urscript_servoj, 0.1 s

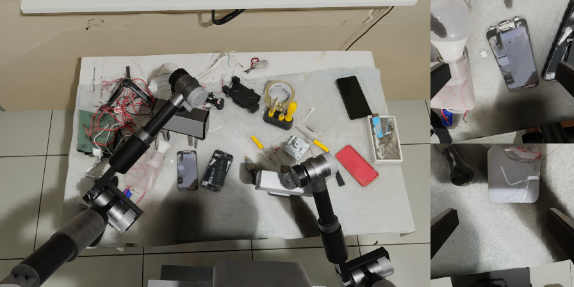R joints 122 -98 -114 -103 1 125 31, 389 -131 111, 19 -2 -98, -9 -100 0, 68. L joints -128 -101 130 -79 -23 121 -35, 518 165 118, -15 3 -99, -22 -98 1, 82. Camera 58 59 1228, 38 0 -92, 5 -100 2
servoj([2.1300, -1.7047, -1.9926, -1.7895, 0.0193, 2.1878, 0.5428]) # right
rq_move(45) # right
servoj([-2.2293, -1.7617, 2.2635, -1.3847, -0.4052, 2.1158, -0.6107]) # left
rq_move(0) # left

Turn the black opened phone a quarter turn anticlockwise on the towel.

servoj([2.1398, -1.7261, -2.0114, -1.7660, -0.0016, 2.1747, 0.5631]) # right
rq_move(49) # right
servoj([-2.2459, -1.7644, 2.2908, -1.3480, -0.4185, 2.0977, -0.6248]) # left
rq_move(2) # left
